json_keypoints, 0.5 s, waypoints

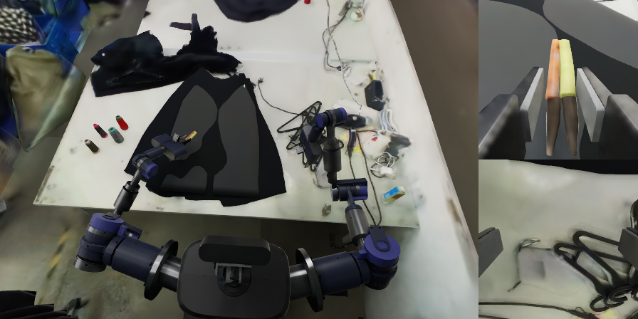R 534 -299 194, 0 0 -100, 96 27 0, 89. L 625 307 159, 72 -49 -50, -56 -83 0, 25. Camera -99 -10 1327, 47 2 -88, 7 -100 1
{"right": {"points": [533.7, -299.0, 313.6, 481.1, -313.6, 193.5, 586.3, -284.0, 193.6]}, "left": {"points": [538.6, 365.7, 219.2, 612.2, 288.7, 159.5, 637.3, 325.8, 159.5]}}

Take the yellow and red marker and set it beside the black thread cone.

{"right": {"points": [533.8, -299.1, 313.6, 481.0, -313.6, 193.5, 586.5, -284.0, 193.6]}, "left": {"points": [512.8, 552.1, 202.5, 600.6, 495.5, 142.6, 609.7, 513.3, 142.5]}}
